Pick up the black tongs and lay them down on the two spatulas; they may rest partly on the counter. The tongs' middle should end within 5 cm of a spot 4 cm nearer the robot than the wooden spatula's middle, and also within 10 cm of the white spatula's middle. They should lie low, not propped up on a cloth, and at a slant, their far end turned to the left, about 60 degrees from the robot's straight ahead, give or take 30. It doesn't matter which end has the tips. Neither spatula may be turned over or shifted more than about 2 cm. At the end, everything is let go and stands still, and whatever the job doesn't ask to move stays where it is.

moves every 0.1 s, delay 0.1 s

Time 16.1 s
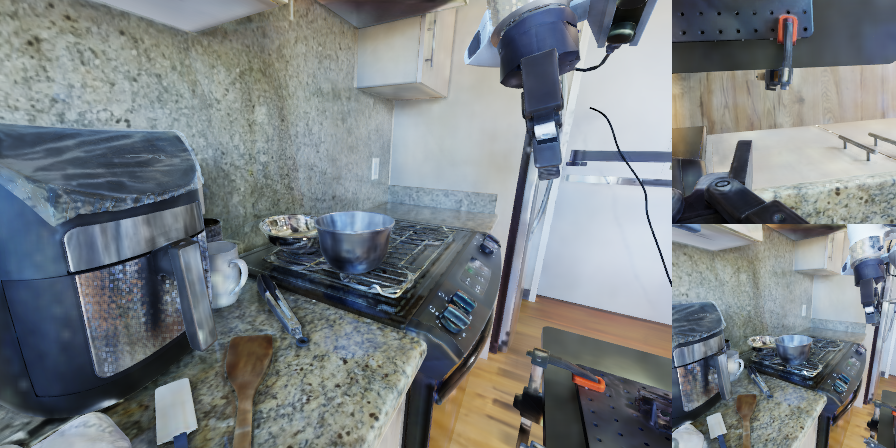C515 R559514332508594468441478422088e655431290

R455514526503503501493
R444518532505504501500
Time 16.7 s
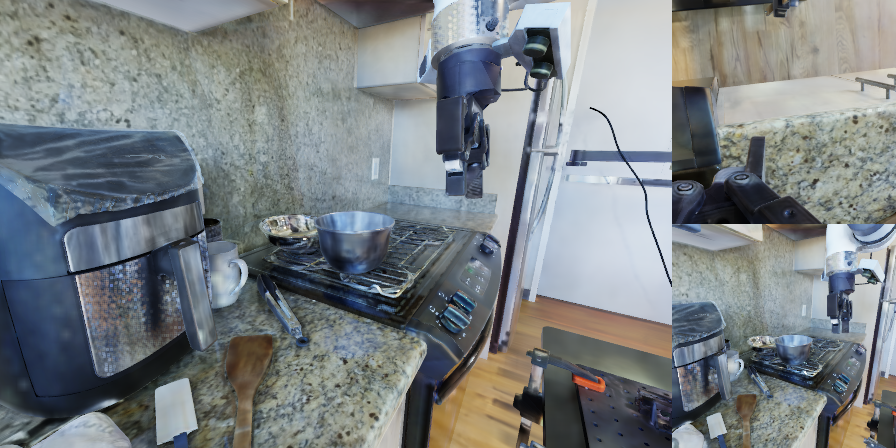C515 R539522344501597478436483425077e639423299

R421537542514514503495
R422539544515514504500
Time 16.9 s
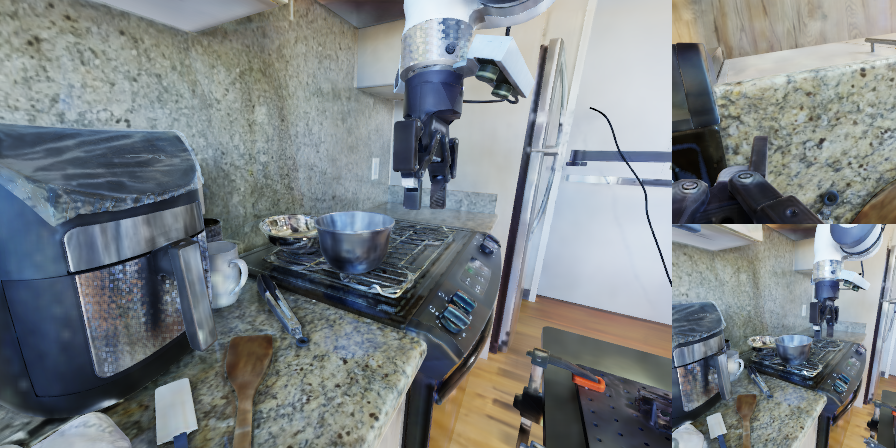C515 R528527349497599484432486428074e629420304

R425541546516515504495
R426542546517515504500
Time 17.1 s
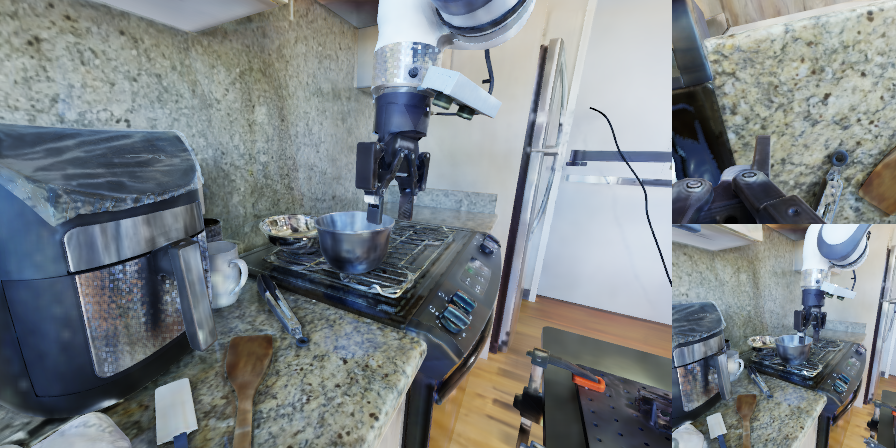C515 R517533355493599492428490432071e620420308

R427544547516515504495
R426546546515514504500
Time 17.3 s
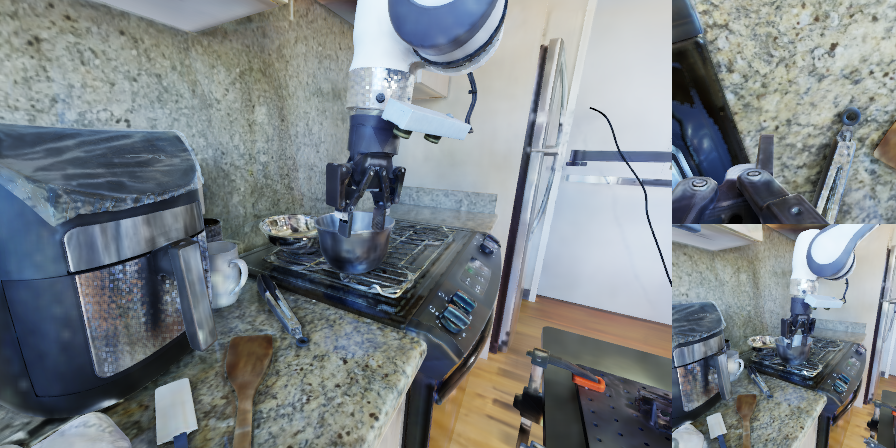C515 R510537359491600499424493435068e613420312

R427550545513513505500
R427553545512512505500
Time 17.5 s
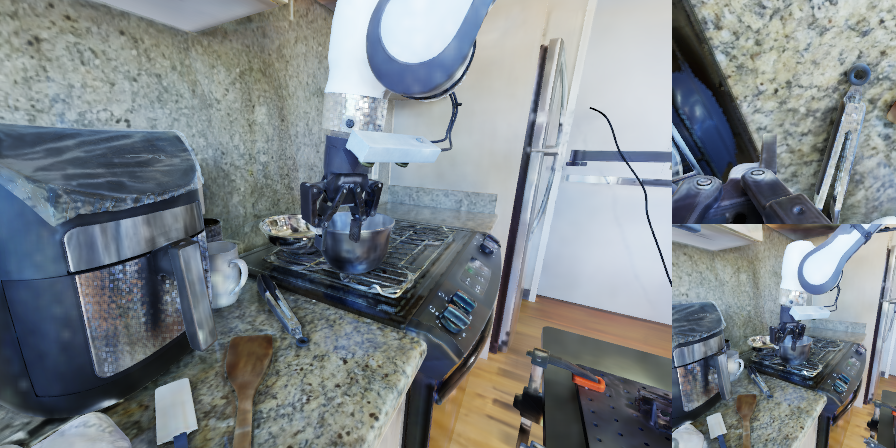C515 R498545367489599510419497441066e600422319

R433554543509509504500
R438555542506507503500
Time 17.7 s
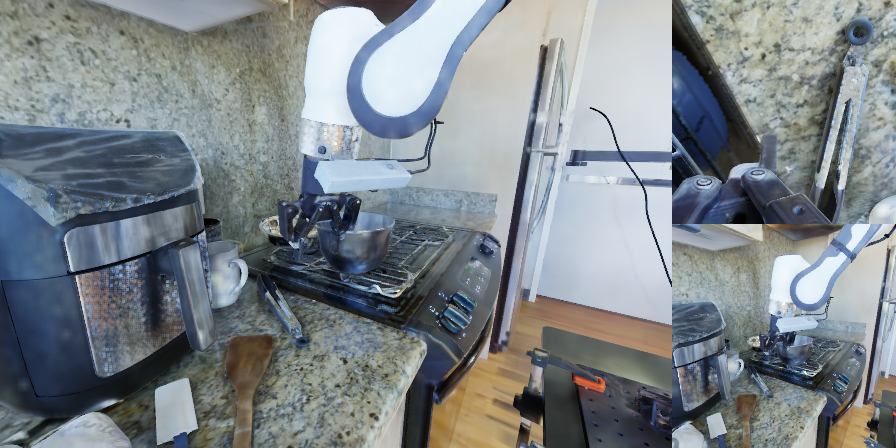C515 R489553372488598516416499445066e590426324

R448549537504504502500
R457544533503502501500
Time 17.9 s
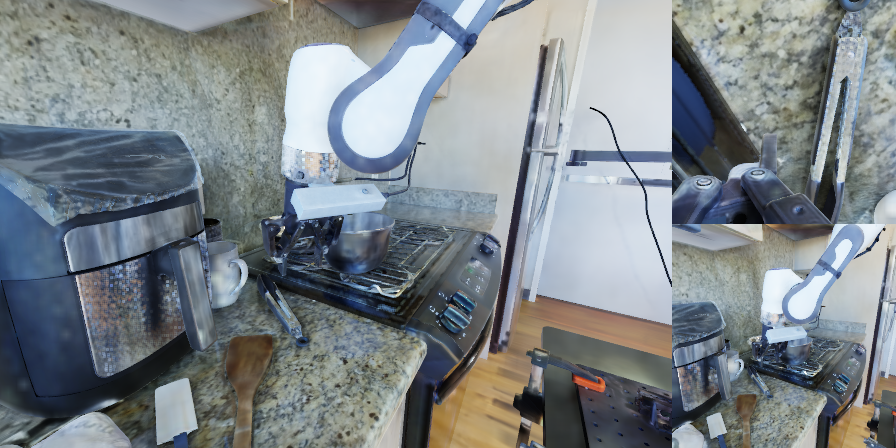C515 R482561377487597519415499448066e581431330

R468532525502501501500
R476522519
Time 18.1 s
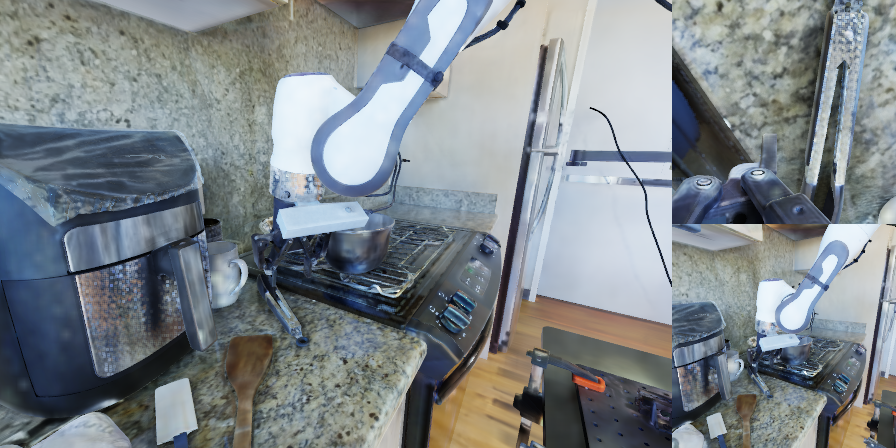C515 R477568381488597519414499449066e575436333

R483511513
R488503509503501502500
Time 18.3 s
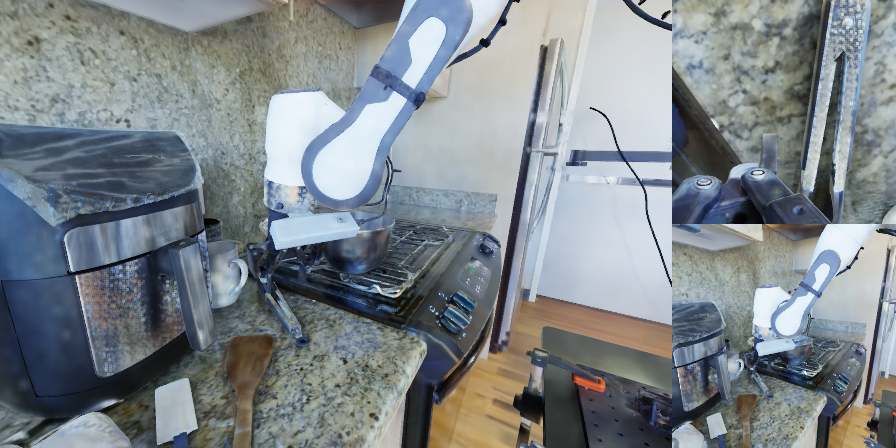C515 R475572383488597519414499449066e571439335

R491498507503500502500
R493497506
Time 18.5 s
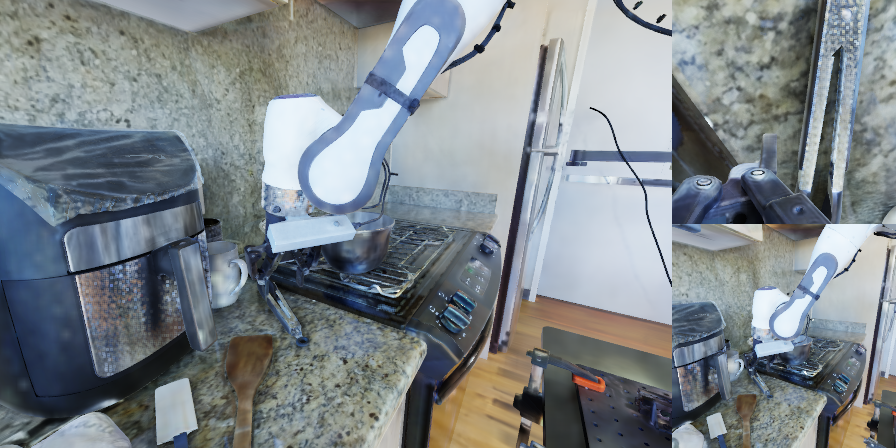C515 R474573383488597519414499449066e570441336

R494497505
R495497506
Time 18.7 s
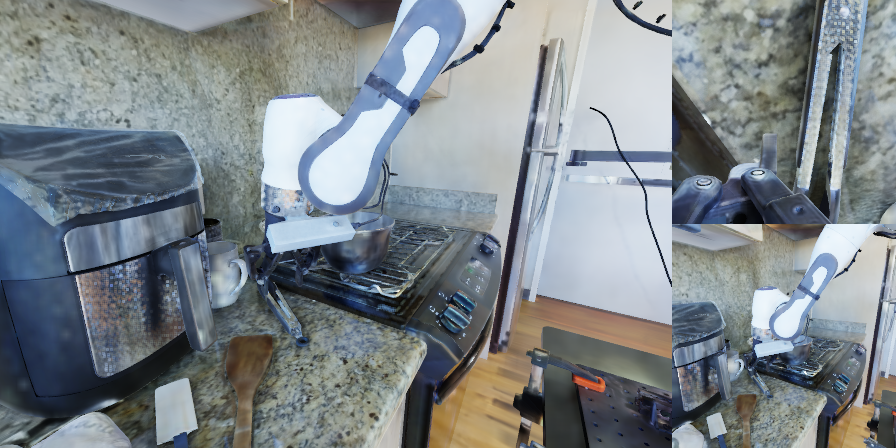C515 R473572383487597520414499449066e570441336

R496498505
R497499503
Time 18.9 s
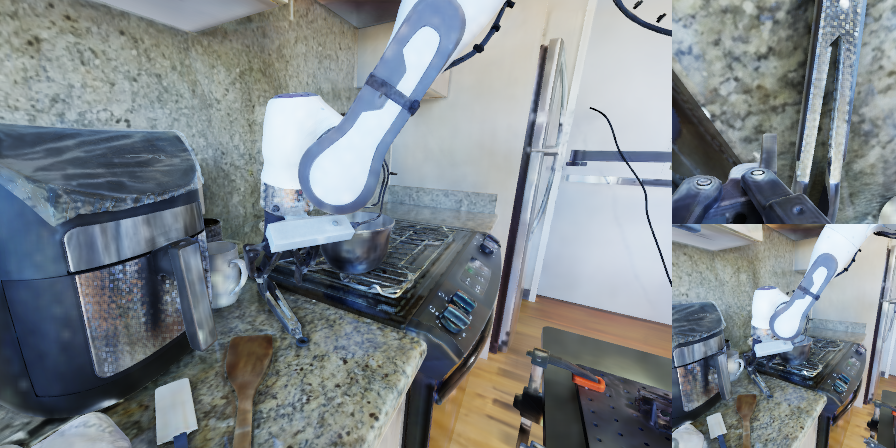C515 R473572384487597521414499449066e570441336

R498501501
hold
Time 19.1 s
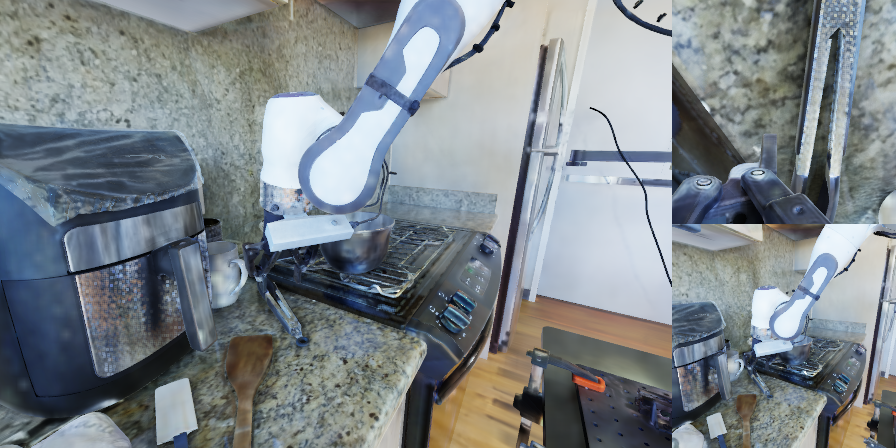C515 R472571385486597521414499449066e570441335

hold
hold
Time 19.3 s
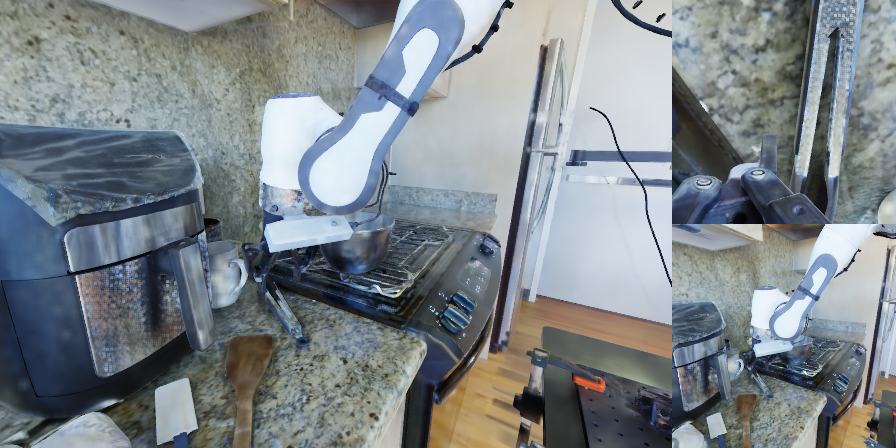C515 R472572385486597522414499449066e570441335

hold
hold
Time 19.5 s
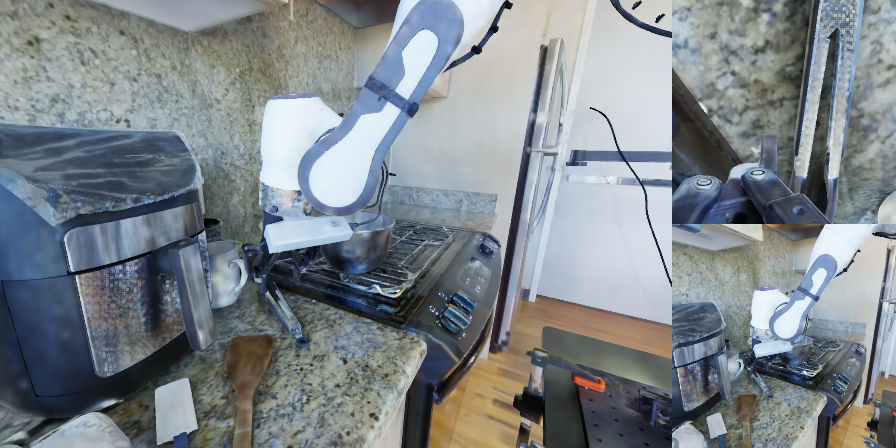C515 R472572385486597522414499449066e569441336

hold
R499501504
R498503508500501499500
R497512512500502499500
R496521514499503499500
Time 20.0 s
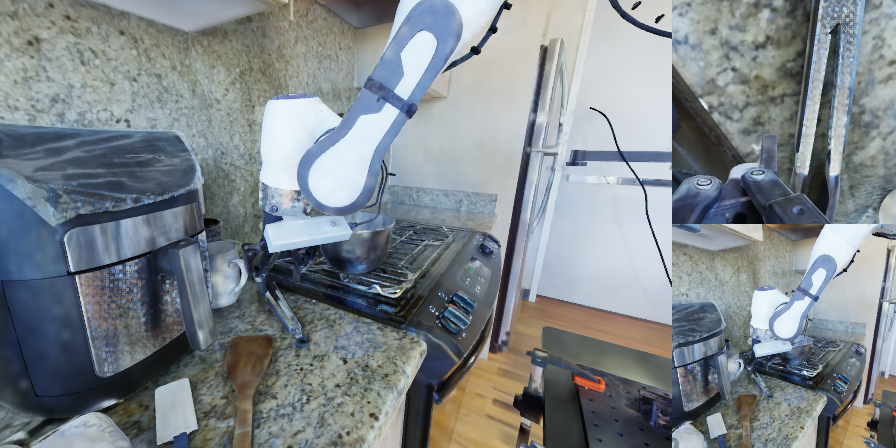C515 R472572385486597522414499449066e569441336

R497526511
R497527507
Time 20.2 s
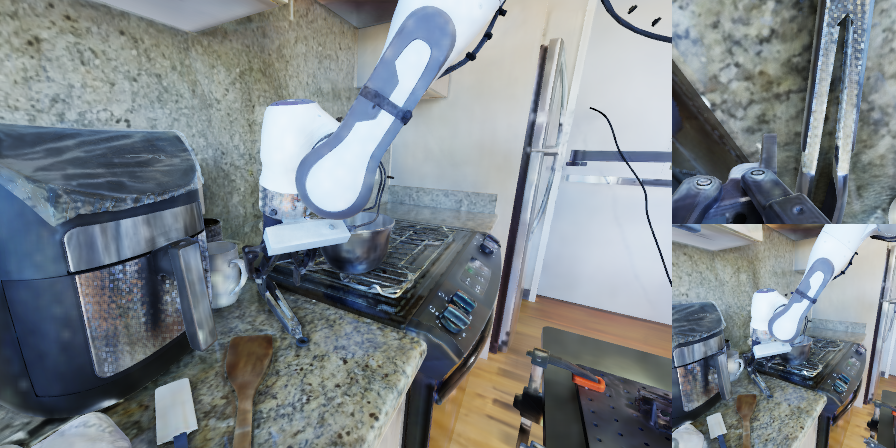C515 R472574387487597522413499450066e568443337

R496524503
R497521502
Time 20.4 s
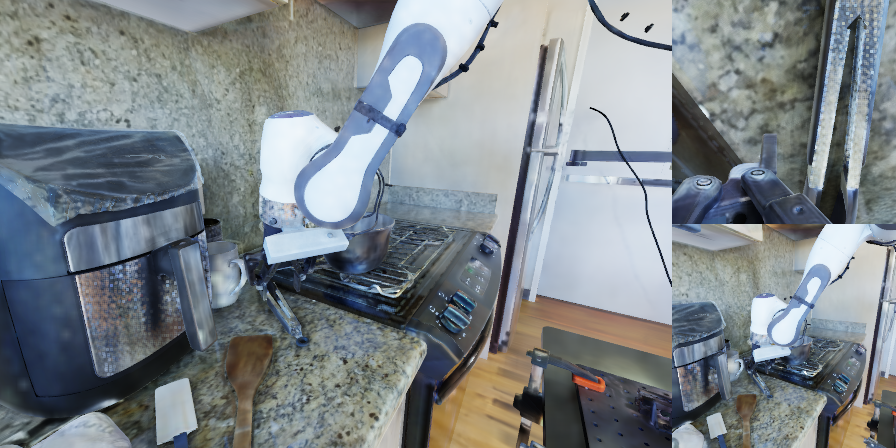C515 R472579389488597522413500451066e566446338

R497517501
R498514501
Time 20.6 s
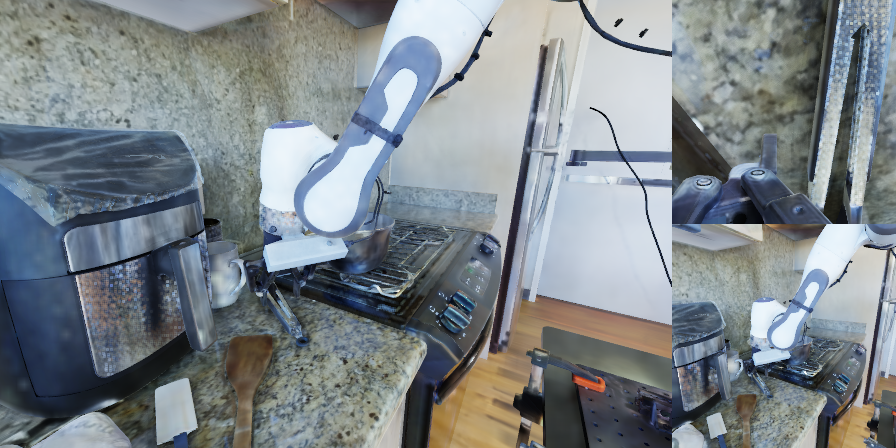C515 R471582389488597521413499451066e564448339

R498509501
R498505500
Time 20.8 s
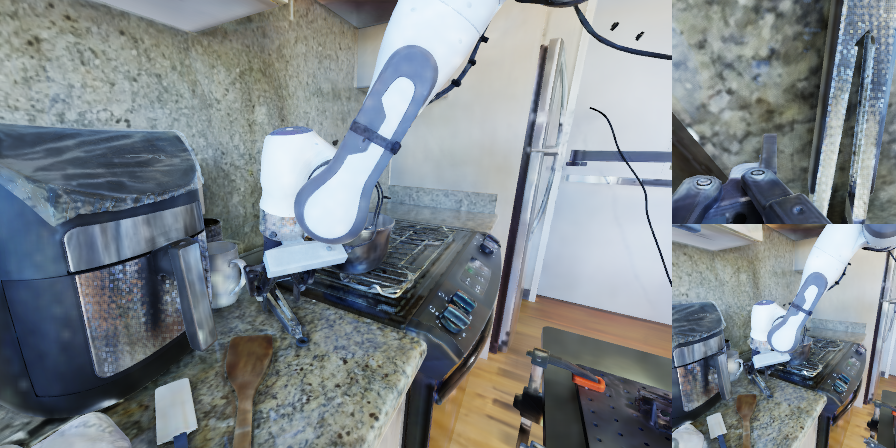C515 R471584389488597521413499451066e563449339

R499502500501500500460
R499500500501500500460
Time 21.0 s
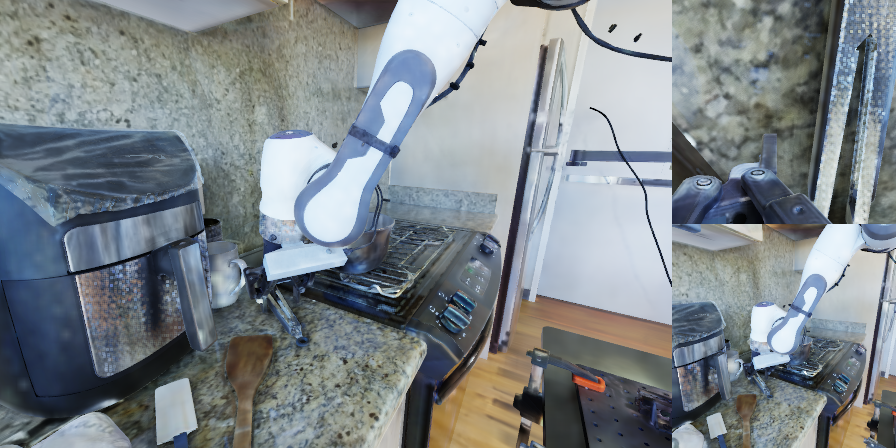C515 R471585389488597521413499451064e563449339

R499500500500500500460
R500499500500500501460
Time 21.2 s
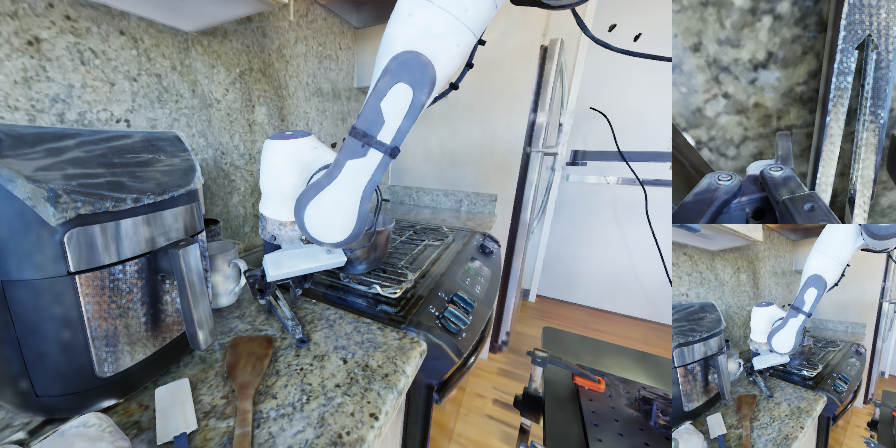C515 R471585389488597522413500451053e562450339

R500499501500500501460
R501499500500500500467
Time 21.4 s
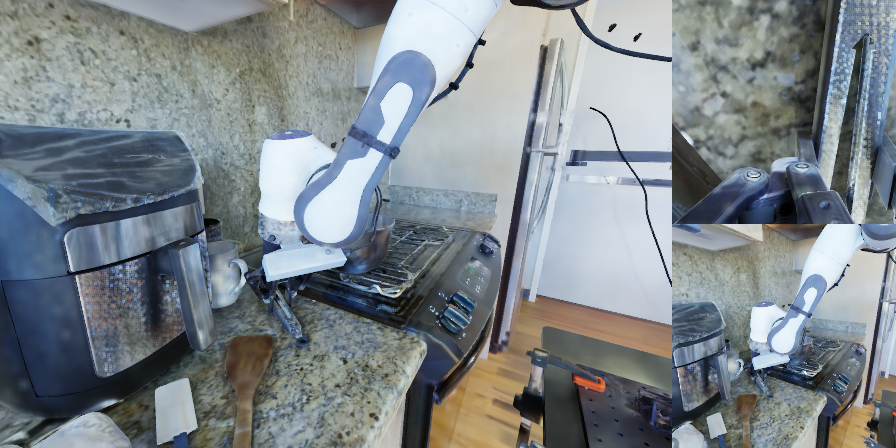C515 R471585389487597522413499451028e562450339

R502495500500500500476
R501490499500500500477
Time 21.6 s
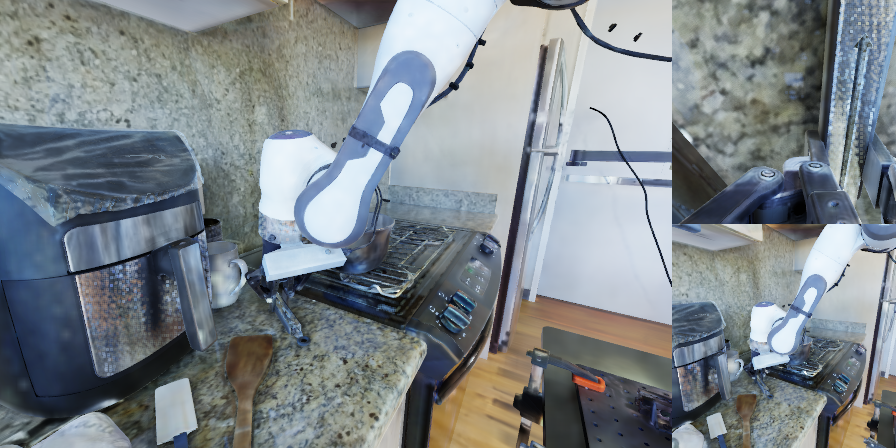C515 R470585389487597522413499451023e562450339

R502476498500500500477
R503463497
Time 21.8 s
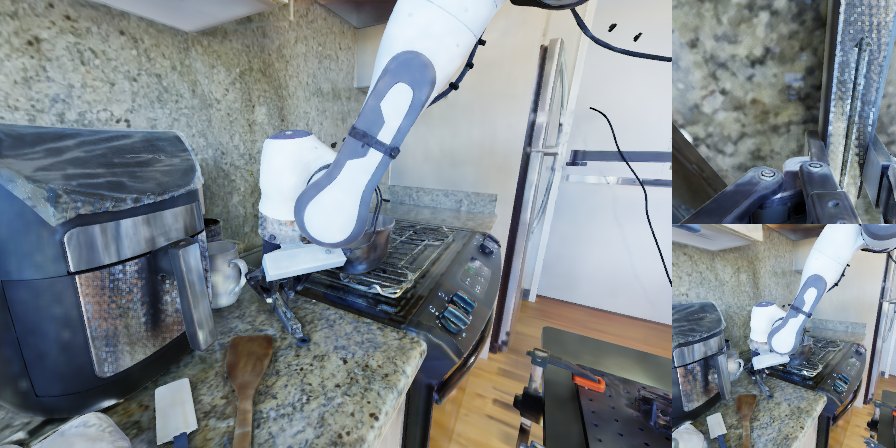C515 R470585389487597522413499451023e562449339

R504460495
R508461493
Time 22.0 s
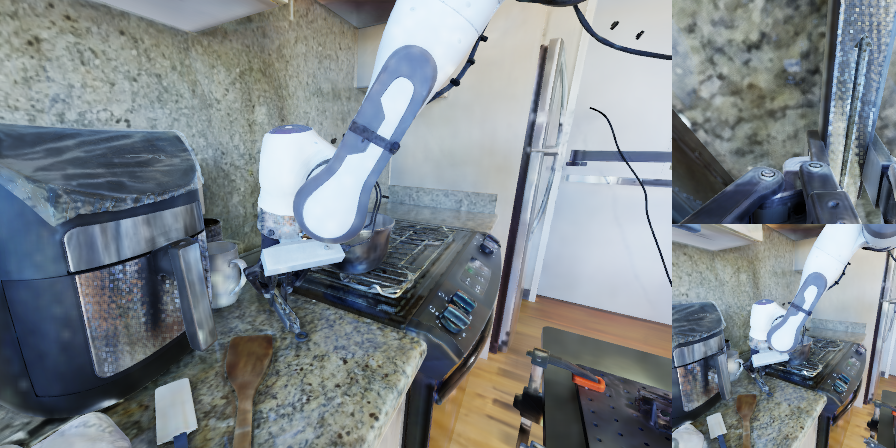C515 R469581390486596523413498451022e563448339

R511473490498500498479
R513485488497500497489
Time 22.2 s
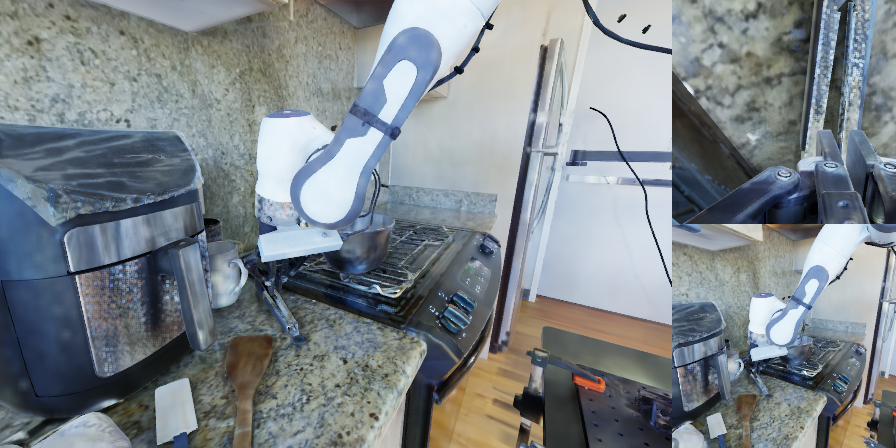C515 R468576391485596524412498452007e565446338

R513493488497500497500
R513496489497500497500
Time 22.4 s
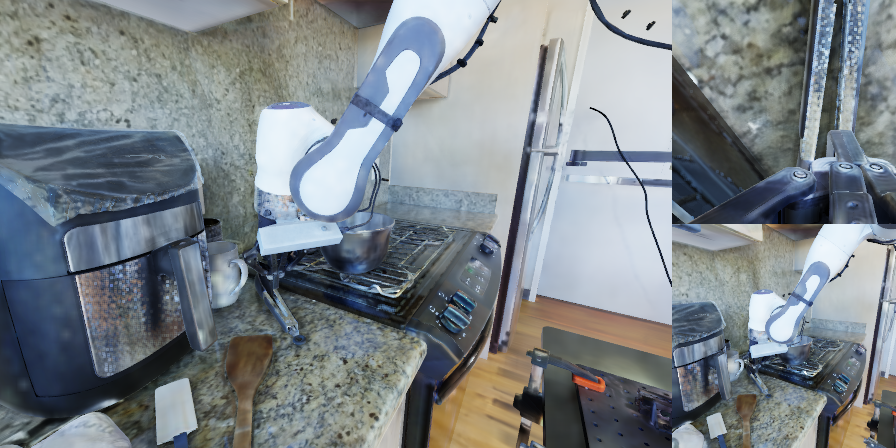C515 R468574390485596524412499452000e566445337

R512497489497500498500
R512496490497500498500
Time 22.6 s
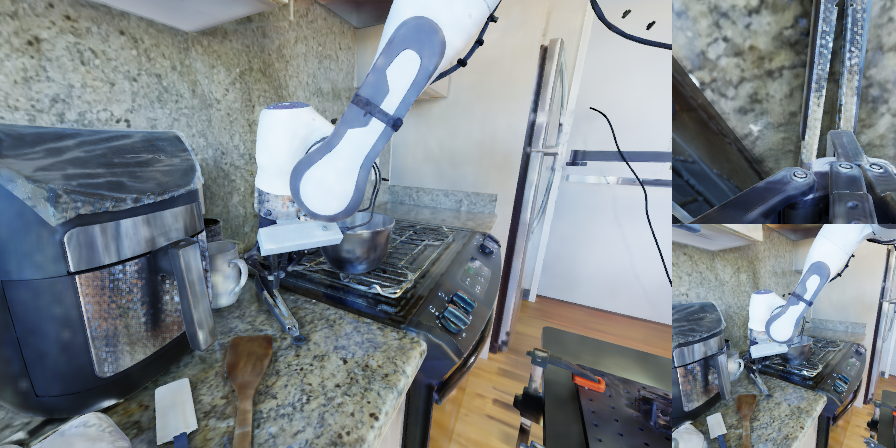C515 R469574390486596524412499452000e566445337

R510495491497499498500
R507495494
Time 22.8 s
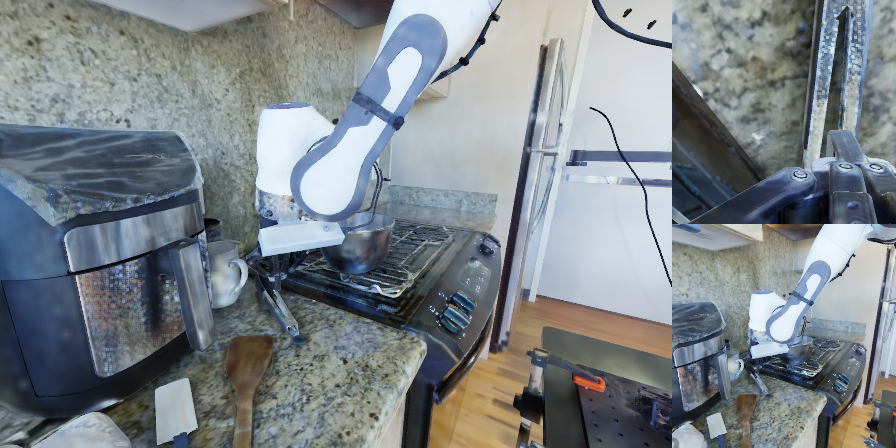C515 R470574389486596523412499452000e567444337

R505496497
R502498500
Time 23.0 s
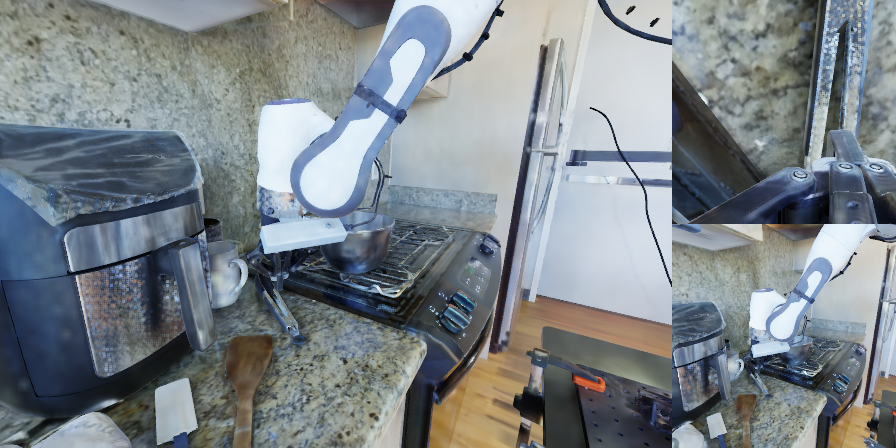C515 R471573388487597522412499452000e567443336

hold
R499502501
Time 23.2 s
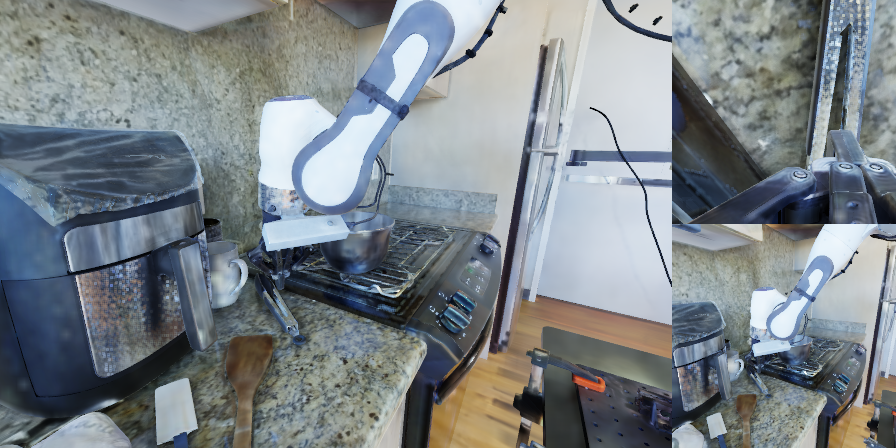C515 R472572387487597521413499451000e568442336

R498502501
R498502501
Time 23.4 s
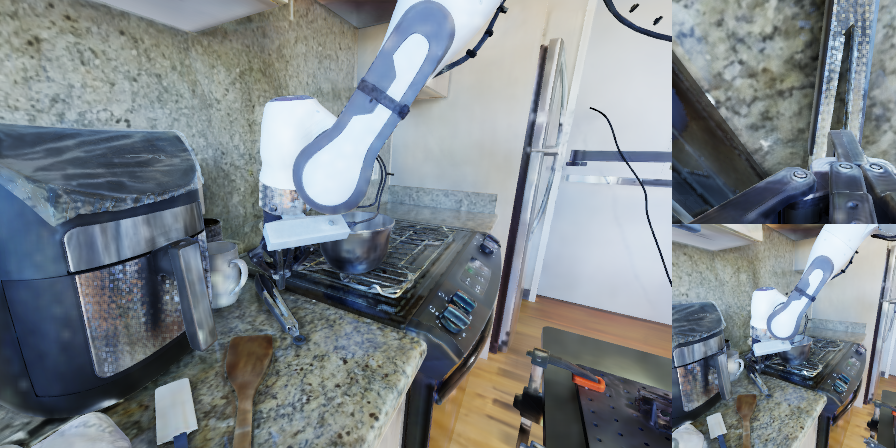C515 R472572388487597521413499451000e569442336

R497502501
R498502501
R498502501
R498502501
R498502501
R496501502500501500540
R495501504500501500540
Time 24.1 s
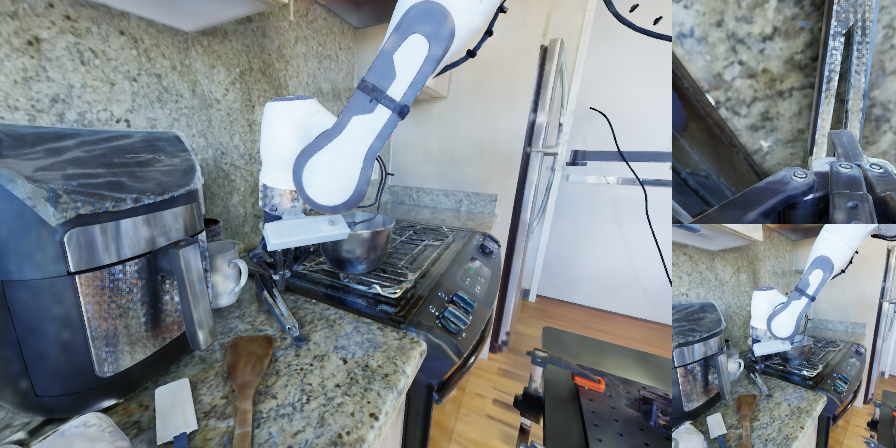C515 R472572387487597521413499451000e569442336

R493502506501501500540
R491503508501501500540
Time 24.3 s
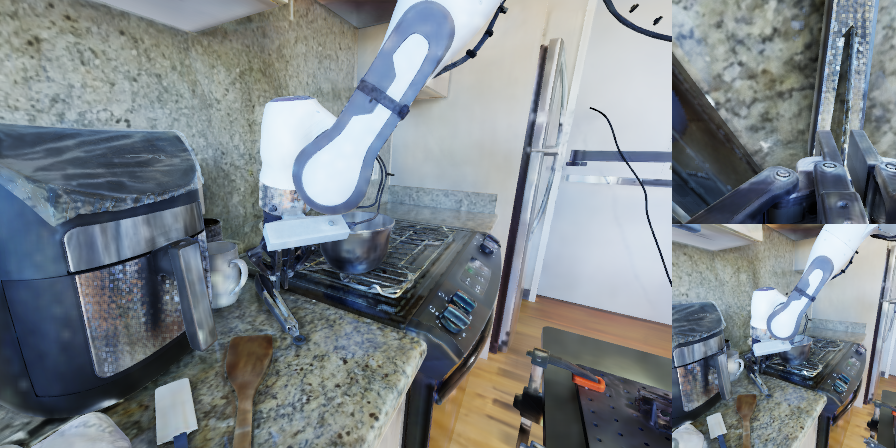C515 R472573387487597521413499451012e569442336

R491507508501501500540
R492511508501501500533
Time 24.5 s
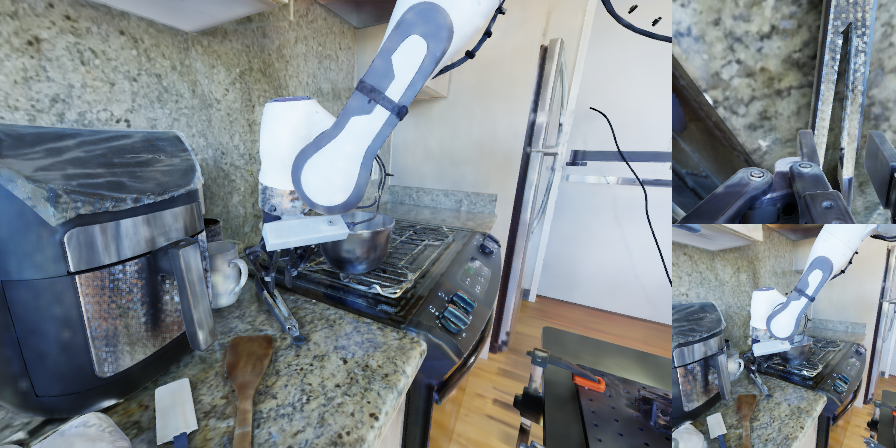C515 R471573388487597521413499451035e568443337

R493518508501501500524
R493524508501501500515
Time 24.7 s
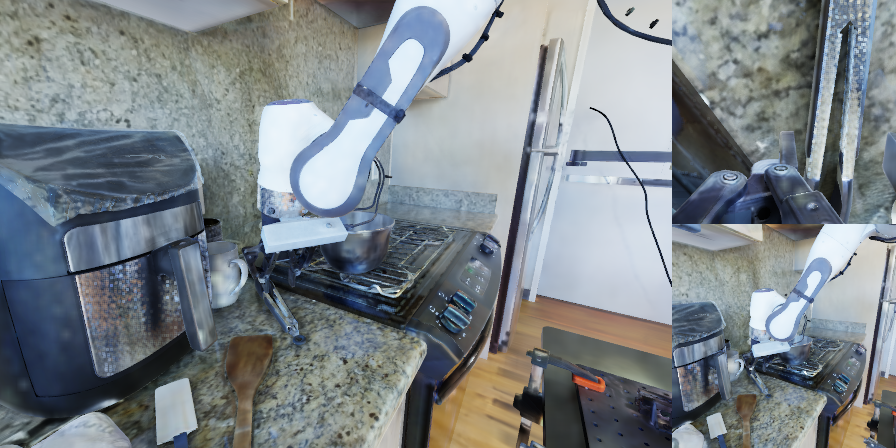C515 R471574388487597521413499451049e568443337

R493524508501501501506
R492522508
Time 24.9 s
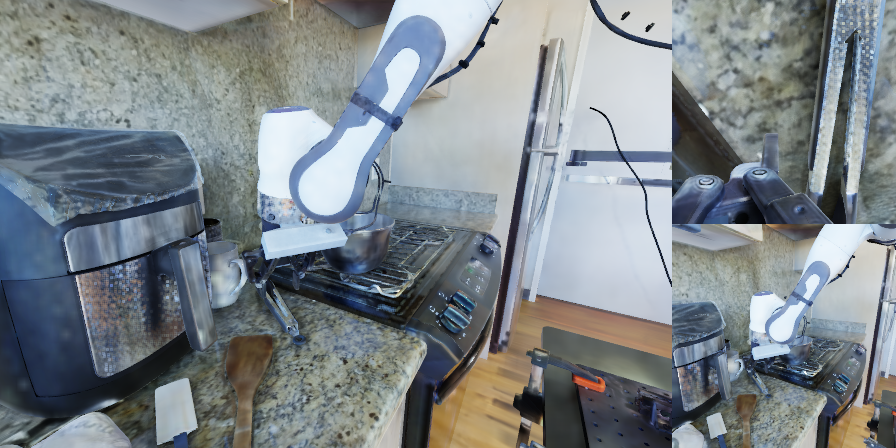C515 R471576388489597520413500452064e566445338

R492519508
R492517508
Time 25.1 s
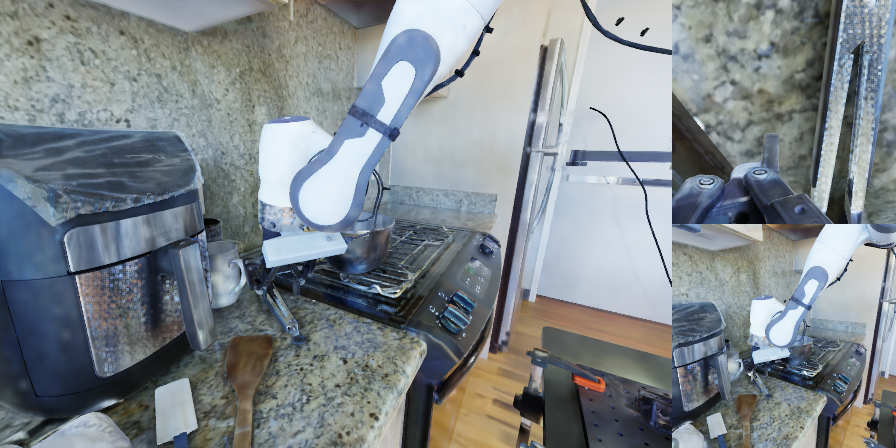C515 R471580388489597520413500452064e565447338

R492514507502501502500
R492513507502501502500
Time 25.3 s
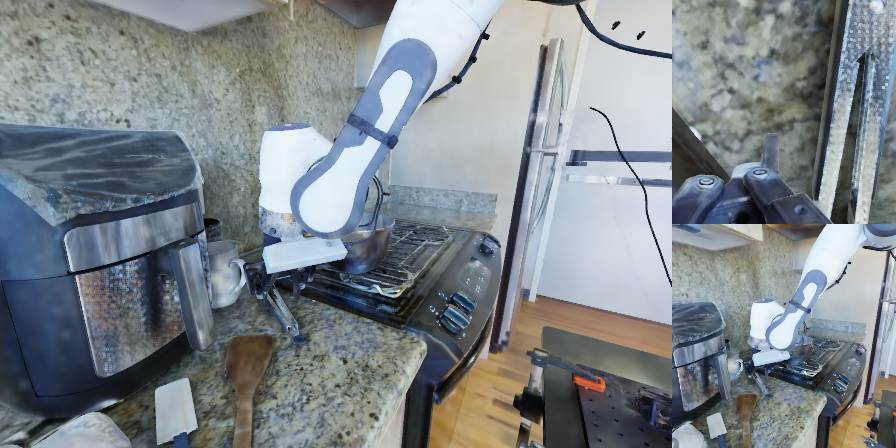C515 R471583388489597520413500451064e564448339

R492509506503501502500
R492505507503501502500
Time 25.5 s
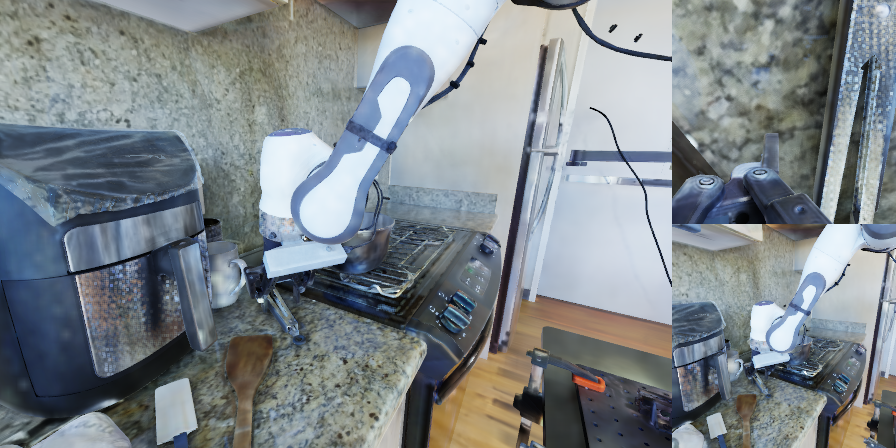C515 R471585388488597519413499451064e563449340

R492503506503501501460
R492501506503501501460
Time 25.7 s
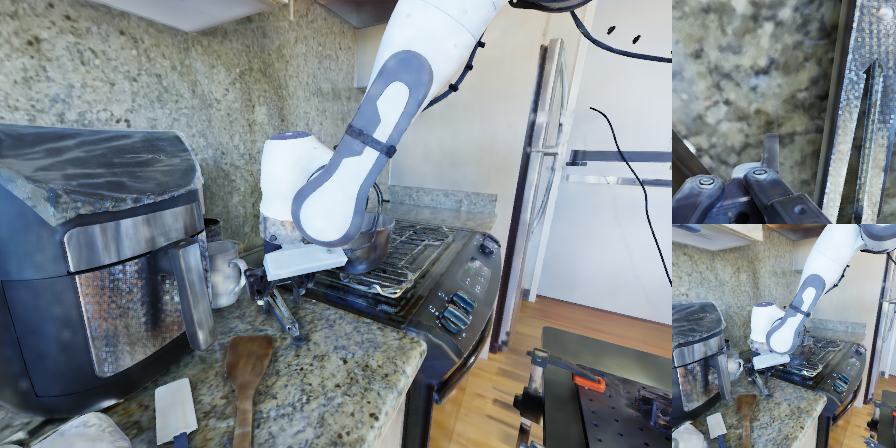C515 R471586388488597519413499451063e562450340

R493500506503501501460
R493500506503501501460
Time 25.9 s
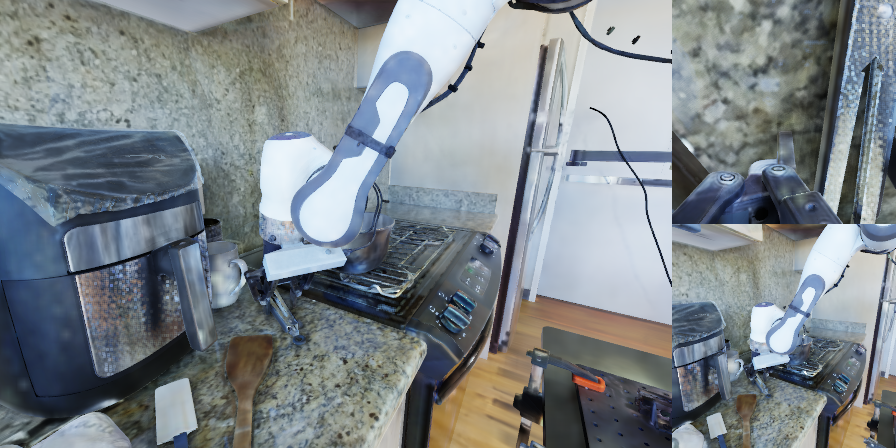C515 R471586389488597519413499451051e562450340

R494501505502501501460
R496501503502500501469
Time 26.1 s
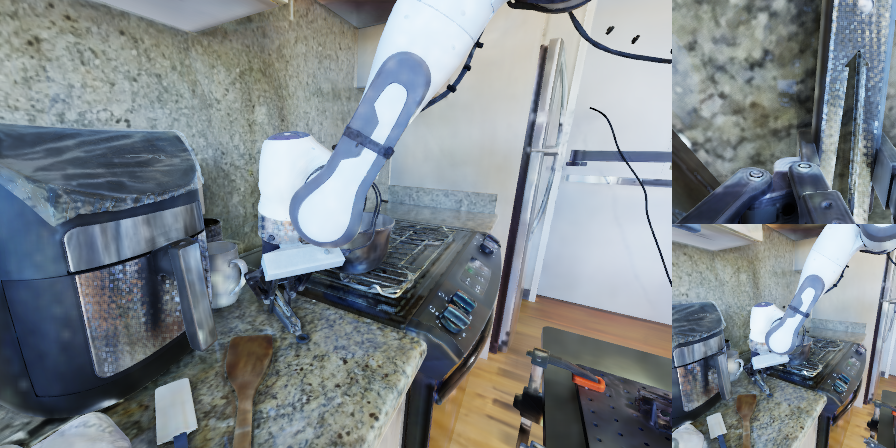C515 R470586389488597520412499452027e562450339

R498502502501500501476
R500502501501500500477
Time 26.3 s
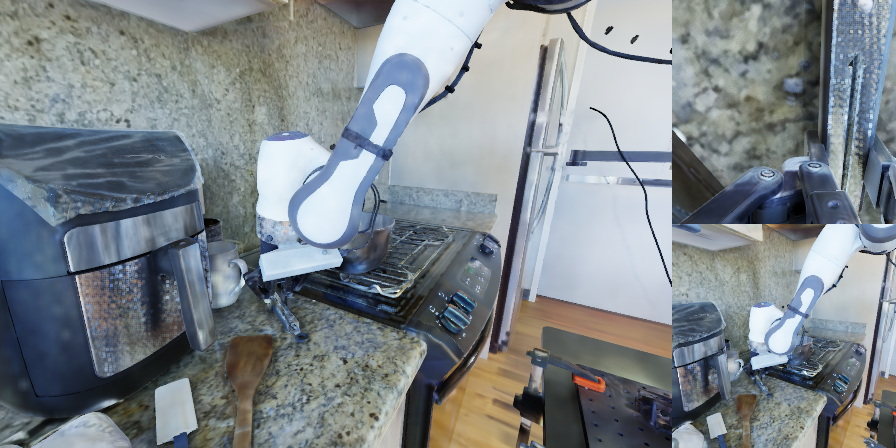C515 R469586390488597521412499452023e561451339

R501502501500500500477
R501502500
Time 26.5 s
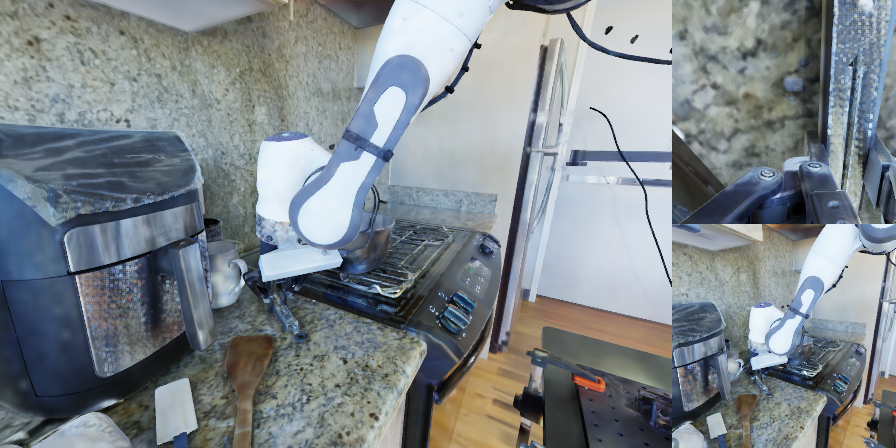C515 R469586390487597522412499452023e561451339

R501502500
R501502500
R501502500
R501502500
R501502500
R501502500
R501502500
R501502500
R501502500
R501498500
R501494500
R503483497
R504473494
R507464488
R510455482
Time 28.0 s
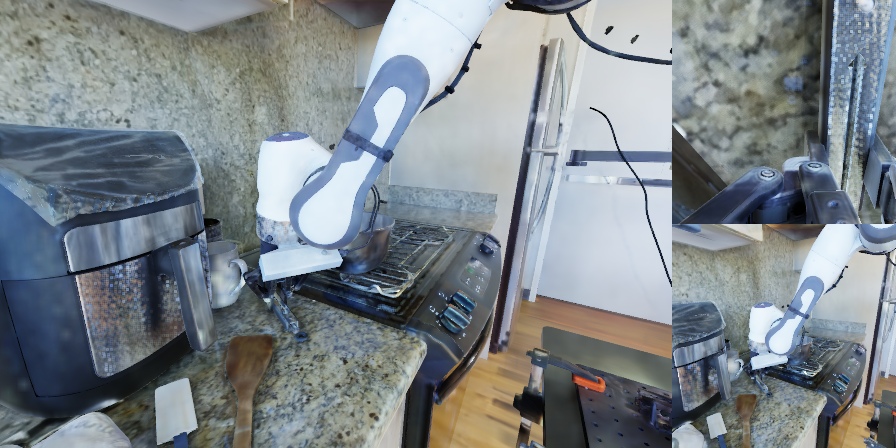C515 R469586390487597522412499452023e561451339

R513456480
R516461479
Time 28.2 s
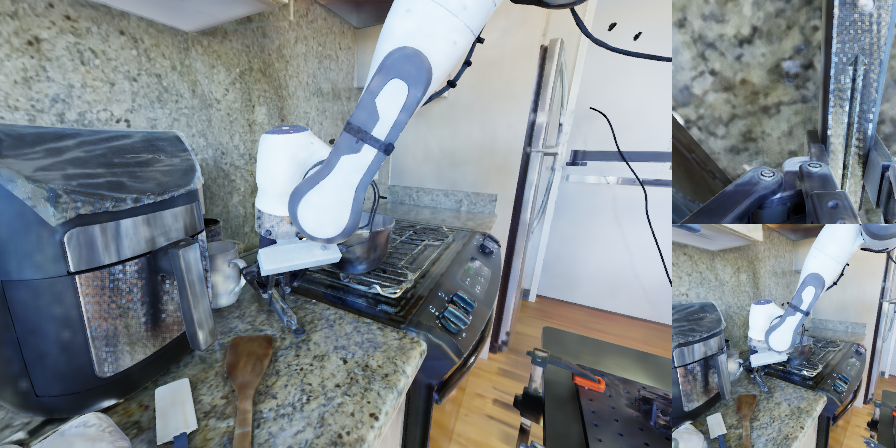C515 R468582390486596522412498452023e563449338

R515469482
R514476485
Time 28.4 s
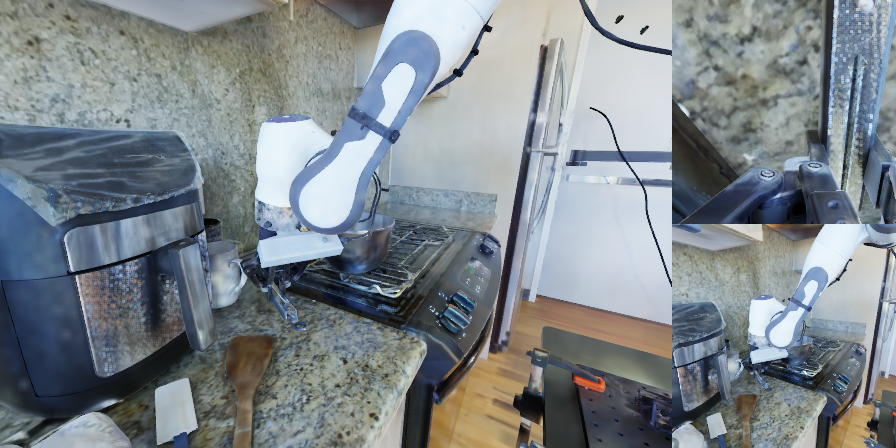C515 R469578388486596522412498452023e564446337

R512481487
R510482489
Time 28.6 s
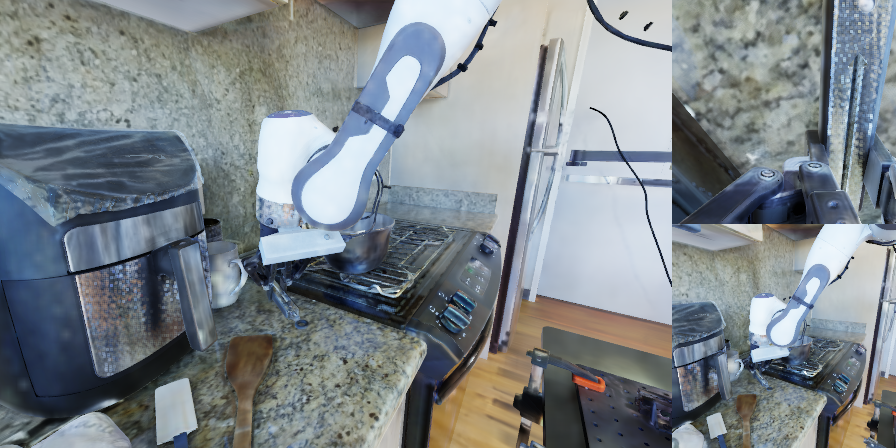C515 R470577387486596522412498452023e565445337

R509482489
R508482490
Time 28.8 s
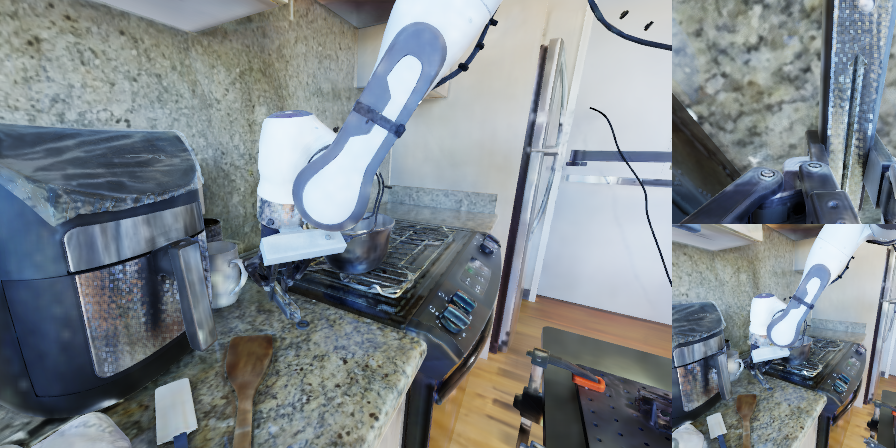C515 R470578387486597522412498452023e565445337

R507482491
R504484494
